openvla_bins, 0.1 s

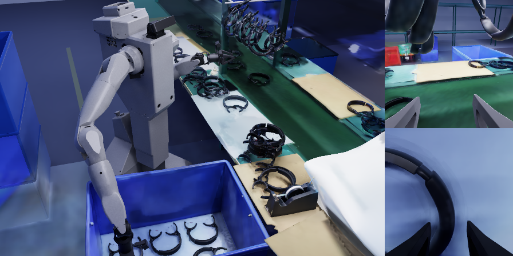R -303 640 1604, 4 89 45, 29 42 -86, 39. L 252 -458 2157, 99 -10 3, 8 56 -82, 57. Camera 1128, 0 -83 -56

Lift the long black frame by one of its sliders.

128 128 127 128 128 128 121 128 128 128 128 128 128 163
